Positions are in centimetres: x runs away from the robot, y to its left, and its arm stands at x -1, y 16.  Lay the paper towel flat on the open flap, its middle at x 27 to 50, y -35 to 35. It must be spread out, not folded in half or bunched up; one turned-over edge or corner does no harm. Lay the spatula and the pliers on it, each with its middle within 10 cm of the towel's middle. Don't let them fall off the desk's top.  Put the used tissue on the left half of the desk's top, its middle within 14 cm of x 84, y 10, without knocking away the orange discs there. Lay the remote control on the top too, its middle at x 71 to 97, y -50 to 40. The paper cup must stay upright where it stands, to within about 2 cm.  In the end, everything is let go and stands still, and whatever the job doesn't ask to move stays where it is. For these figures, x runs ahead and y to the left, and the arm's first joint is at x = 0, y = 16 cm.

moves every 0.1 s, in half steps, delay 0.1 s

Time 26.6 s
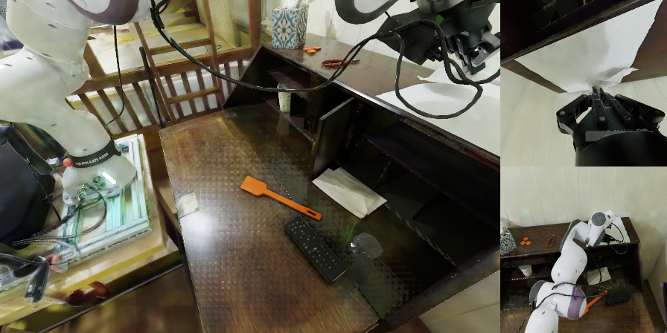C545 R603541360563577505494499600009e444498370

R410402638496504520491
R429434652495502511491
R447458660494502505491
R457468662496502499491
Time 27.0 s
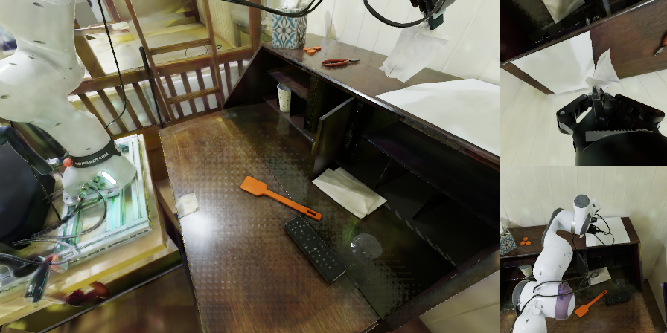C545 R591531385554584507491498600009e437487378

R463470662495502494491
R467466663496500493491
R470460662496500491491
R474456663497500489491
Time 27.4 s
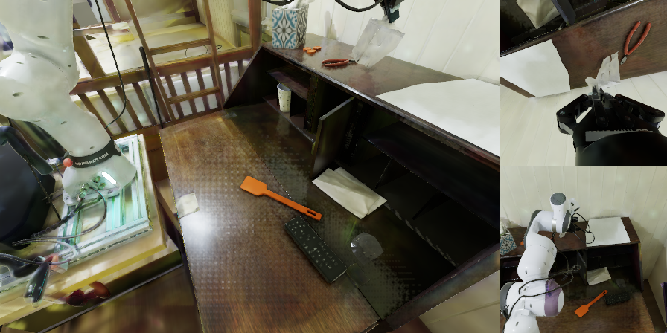C545 R585533413551586508486499599009e433485386

R475456664497500489491
R477456666499500489491
R481456667499500489491
R487454667499500489491
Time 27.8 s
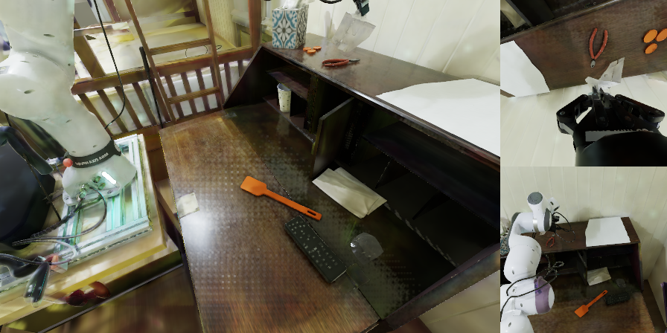C545 R577532439550586511482499598009e431485395

R493474640498502487491
R499494612498502487491
R504520545499504487491
R507532490500506485491
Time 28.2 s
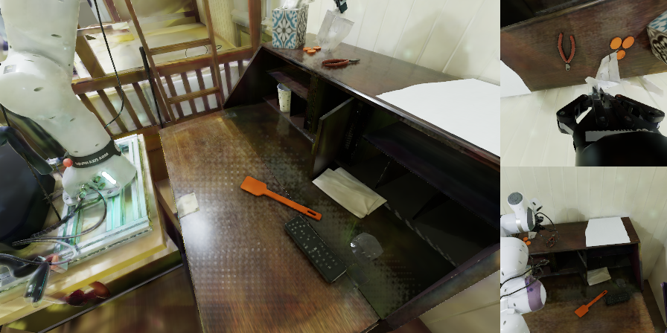C545 R572535457549587511479499598009e430487400

R507536446501508484491
R496534426500506485491
R481530424502504486491
R471522427502502486491
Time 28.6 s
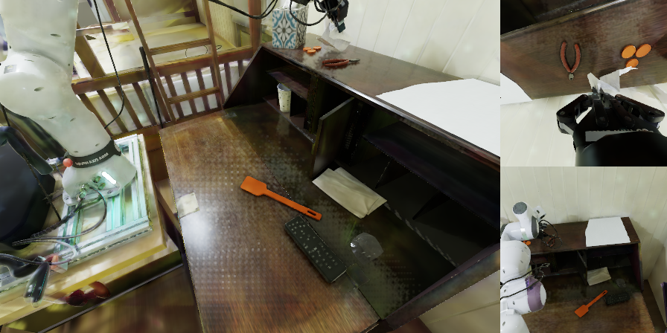C545 R573548450550586510481500598009e430486399

R469522435502500486491
R467530442501498490491
R472534454501498490491
R480526467501496488491
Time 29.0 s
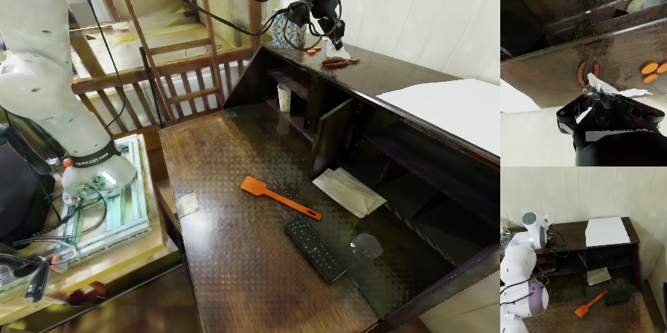C545 R569558438550586509483500598009e426480395

R488514478502496486491
R487518480503498488491
R490516485502498492491
R491514489
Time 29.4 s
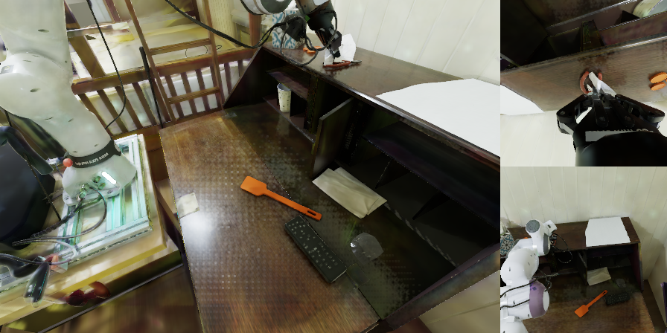C545 R567562435553584510482500598009e425479394

R492514491
R493512494
R493512496
R495512496
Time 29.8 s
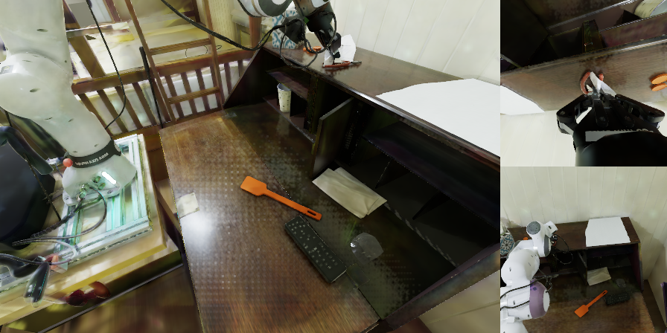C545 R567562434554583510482500598009e425478393

R495512496
R495510496
R495510496
R495510496
R495510496
R495510496
R495510496
R495510496
R495510496
R494510498499498498524
R494510498499498498524
R494510498501500498523
R497502503501498498513
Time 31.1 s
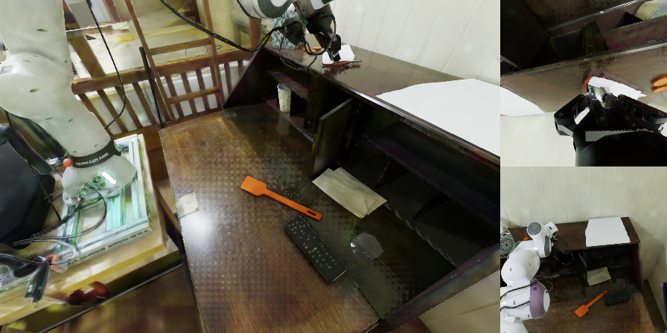C545 R566563433554584510482500598024e425478393

R497500512
R496500515
R496500515
R496498515
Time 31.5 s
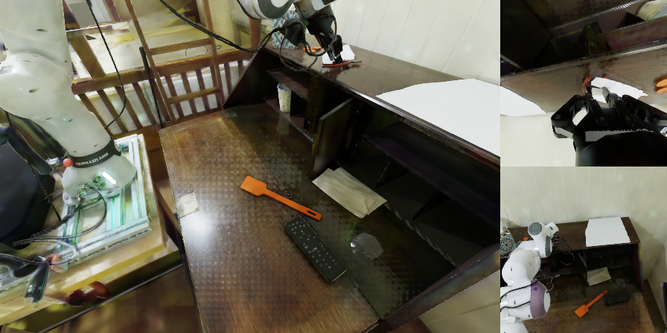C545 R566564432553584510482500598033e425478392

R496498513
R496498513
R496498513
R496498513
R496498513
R496498513
R496498513
R499502502
R501506488
R504508485501498496515
R506510479501498496515
R509512476501500496524
R507512481501500498514
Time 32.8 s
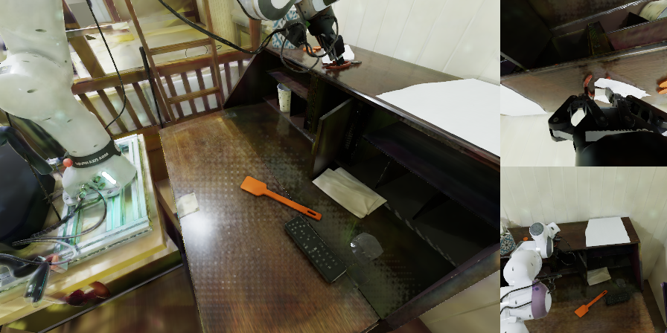C545 R567564429554584510482500598048e425478392

R509514482501500498523
R511514482501498496514
R512514487501498496520
R514514487501498496514
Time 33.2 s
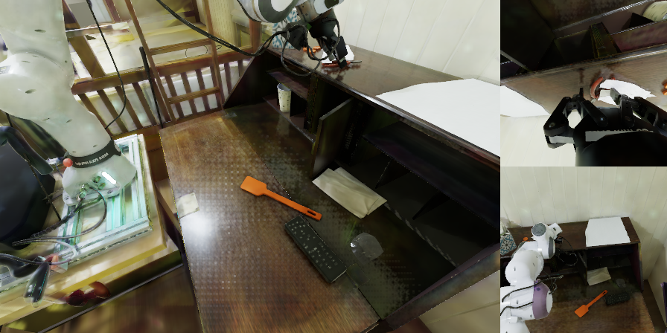C545 R567565427554584509482500598069e425478391

R514512494501498496516
R513510498501498496509
R514506502501498496506
R513504504
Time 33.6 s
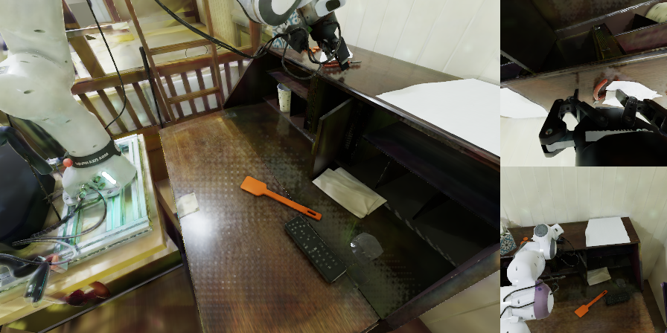C545 R567566425553584509482500598087e426478390

R513504504
R513502504
R513502504
R513502504
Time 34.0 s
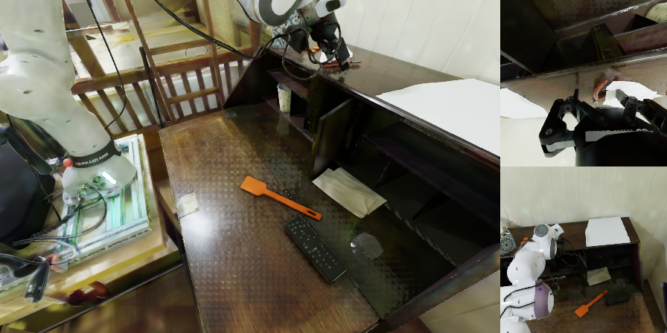C545 R567566425553584510482500598087e426478390

R513502504
R513502504
R513502504
R513502504
R513502504
R513502504
R513502504
R506474500
R501446496
R519424457501498498490
R534404418500498500490
R564408379501498502482
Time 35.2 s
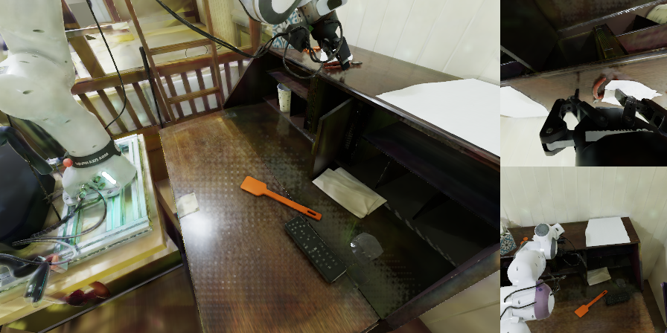C545 R568565422552585509481501598080e426478388

R590422362501498502490
R607440360501498502482
R620454366501498502489
R626466382501498502483
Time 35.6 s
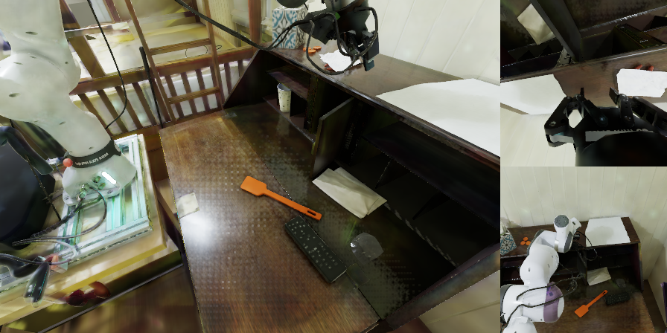C545 R576558398548587508481501598059e429479381

R627468393502496501491
R616468417502496499489
R602466436
R578464468502498492500
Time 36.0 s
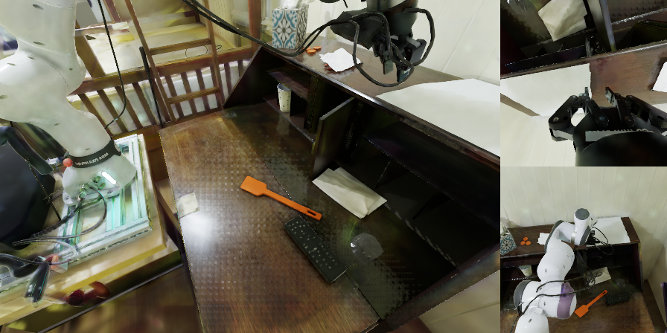C545 R589558378542590509479500598041e440491374

R558462494502500492500
R543460510502500492500
R533458514502500492500
R528458510500500492500
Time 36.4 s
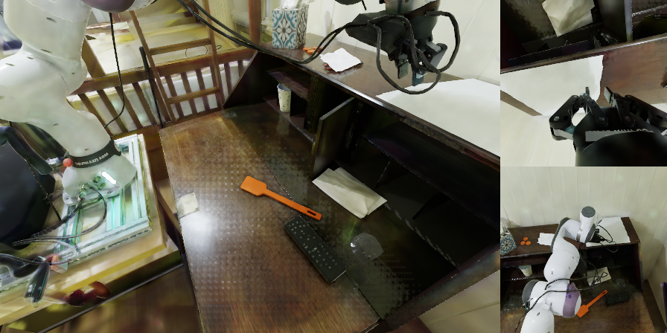C545 R593559376542590510479500598041e445498372

R523458507500502492500
R519462506500502492500
R515468504502502494500
R510476503
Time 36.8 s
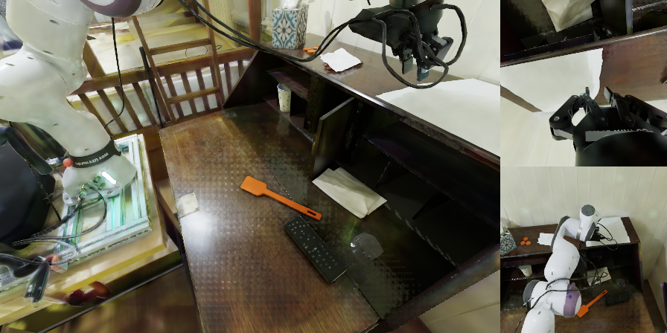C545 R595555377545589510478500598041e446500372

R506488502
R502496501
hold
hold
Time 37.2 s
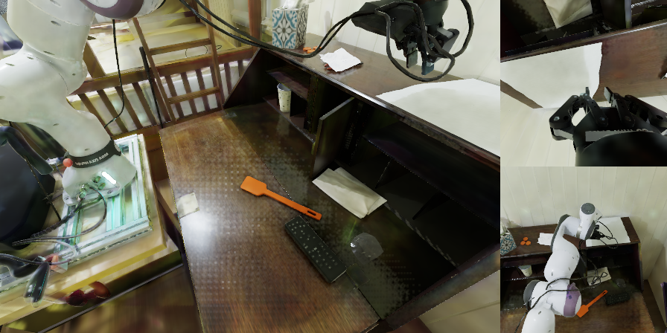C545 R596553377546588510479500598041e446500372

hold
hold
hold
R510518501498502499500
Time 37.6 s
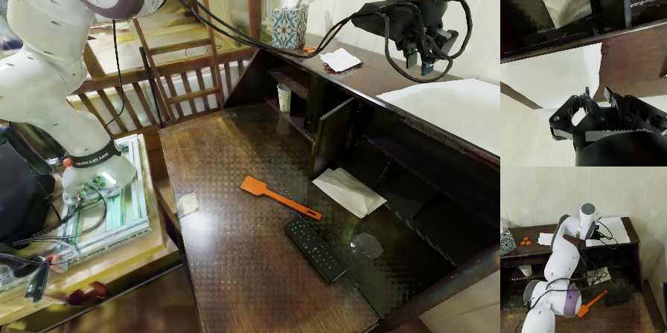C545 R596554377545589510479499598041e447502373

R522538502498506499500
R526550503
R525556499
R520548495
R517534492497502497500
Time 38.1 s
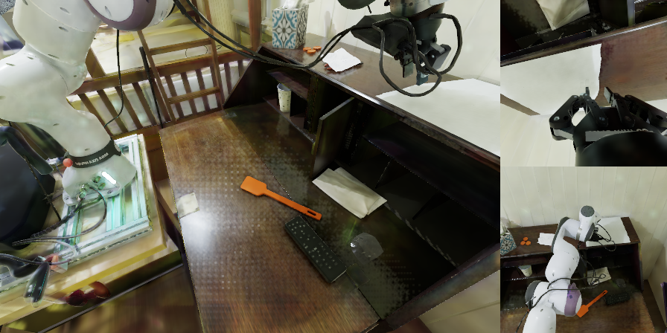C545 R598562378544589510481498598041e448506373

R515522492495502494500
R515514492495502494500
R513506491495502494500
R513502491495502494500
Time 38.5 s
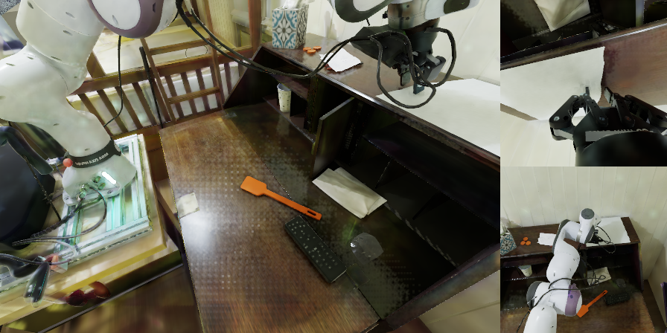C545 R598566378543590510481498598042e449508373

R513498491495502494500
R511498491495502494500
R510500493495502494500
R510500493495502494500
R508500494
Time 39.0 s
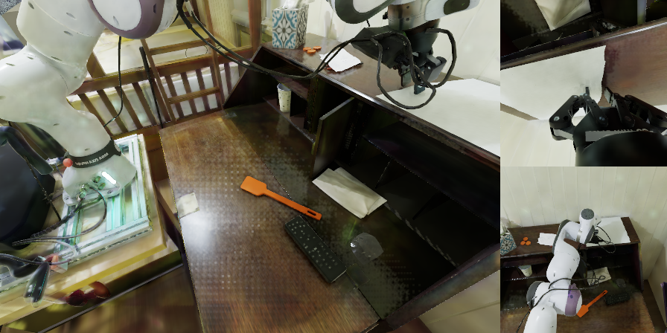C545 R599565378545589509482499598042e450508373

R504502495
R501500496
R499500496
R499500498
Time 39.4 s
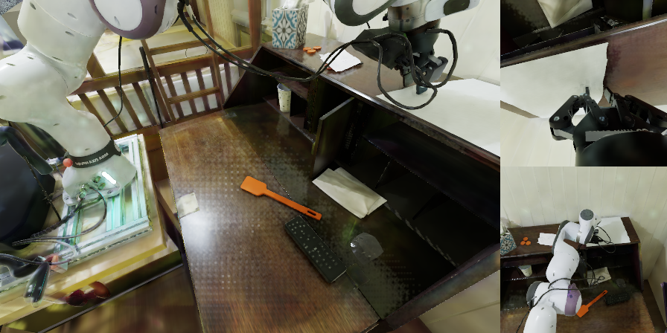C545 R600565378546588508482500598042e450509373

hold
hold
hold
hold
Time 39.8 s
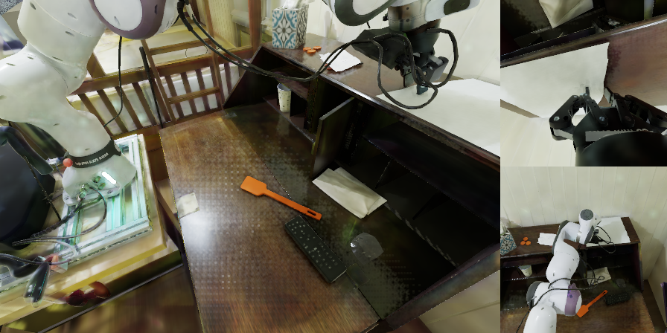C545 R600565377546588508482500598042e450509373

R498500499502500501460
R498500499502500501460
R498500499502500501462
R498500499502500501472
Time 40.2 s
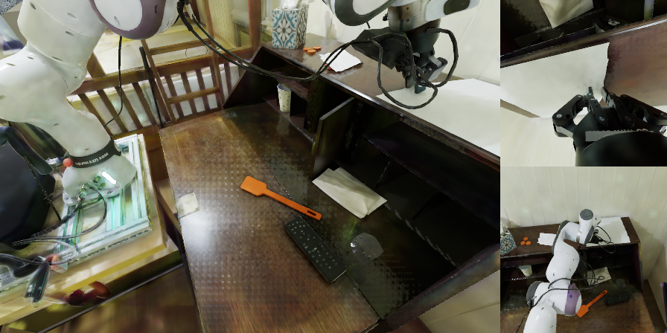C545 R600565377546588508482501598017e450509373

R498500499502500501482
R498500499502500501491
R498500499502500501491
R498500501502498501491
hold
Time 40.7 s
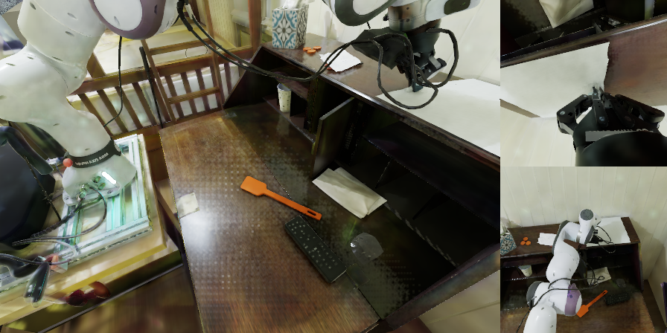C545 R600565377546588508483501598008e450509373

hold
R497500503
hold
hold
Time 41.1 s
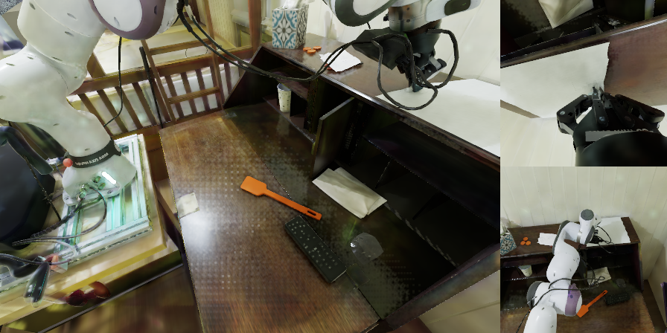C545 R600565377546588508483500599008e450508373

hold
hold
hold
hold
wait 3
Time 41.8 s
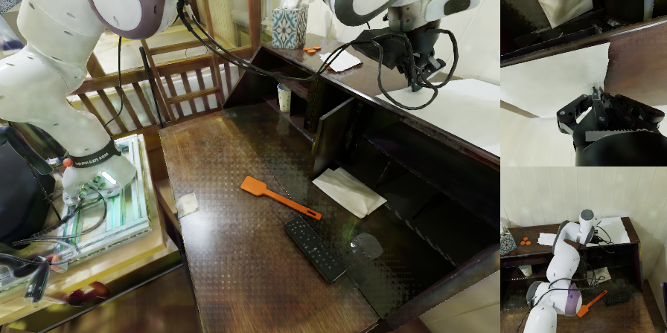C545 R600566377546588508482500598008e450508373

hold
hold
hold
R494472498
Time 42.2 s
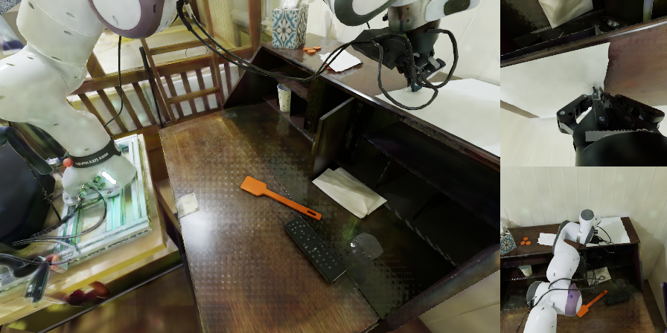C545 R599566377546588509482500598008e449508373

R488442499
R473394486499500502491
R455358475498498506491
R435342452497496512491
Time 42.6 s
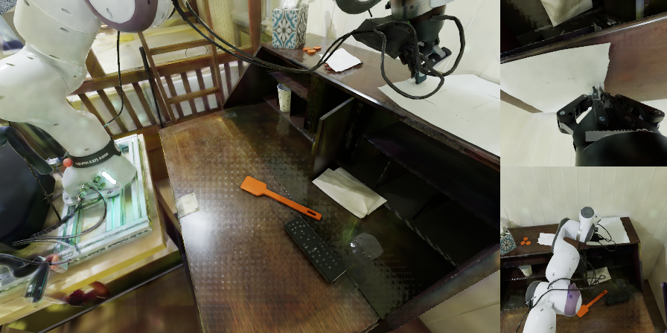C545 R598555377547588509481500598008e447503372

R421340433496494513491
R410350422496494515491
R406360416495494517491
R394374419497496518491
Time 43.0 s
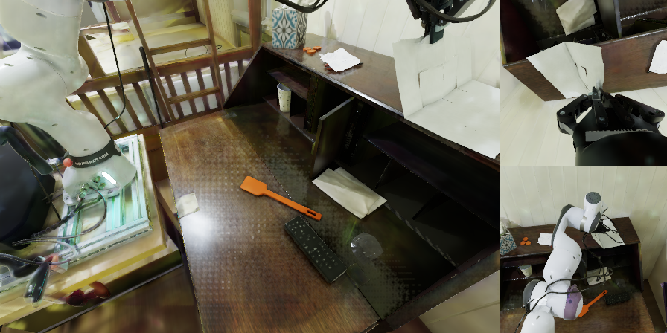C545 R588533368542590509478500598008e441493369

R387382423497496518491
R373396428495498517491
R358408430495500517491
R341436431494500519491
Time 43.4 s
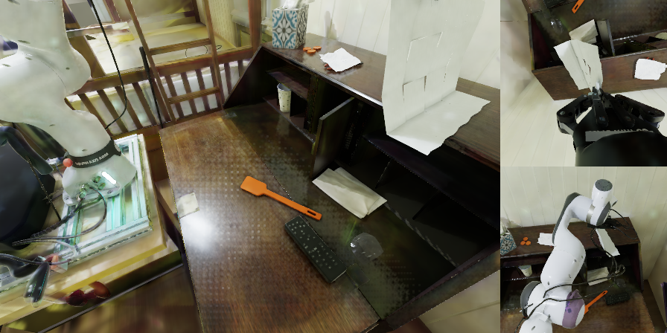C545 R572514356535593509476500597008e433483366

R324458430494502521491
R314496431493502523491
R309526432493504523491
R312562437493504523491
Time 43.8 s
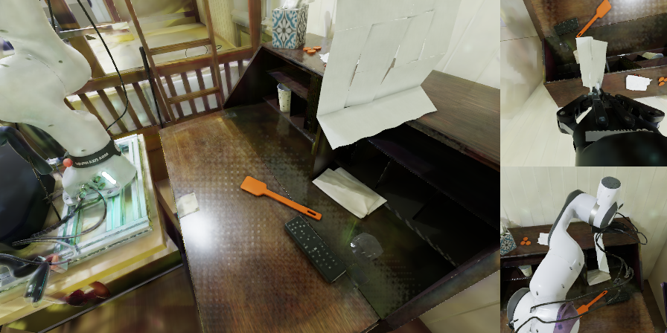C545 R550507347527596508475499597008e417470365

R315586440491504522491
R330608447490502520491
R347622452487502515491
R372626461488502513491
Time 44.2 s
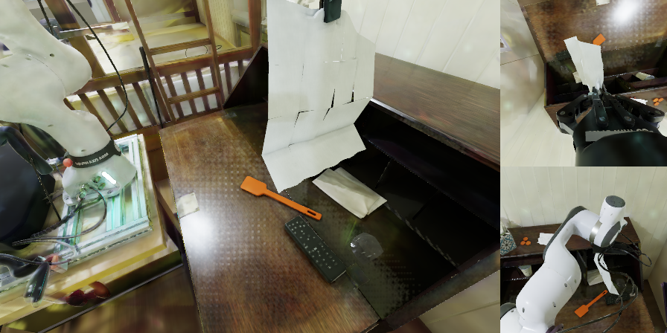C545 R521522339513599507475496597008e398461366

R389624466488502511491
R417600472488502507491
R437578471489502503491
R466538473489502501491
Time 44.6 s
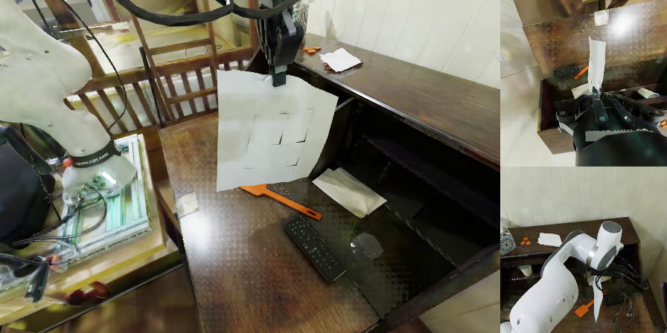C545 R507539338506600506475495597008e389458367

R485510473490502497491
R502490471491504495491
R509482469491504495491
R513482470490504497491
